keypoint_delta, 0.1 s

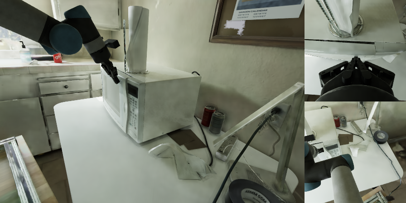R -158 181 682, 39 87 30, 60 0 -80, 1. Camera 471, 3 38 93, 100 -7 0

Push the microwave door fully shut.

R505500506504500496498500503
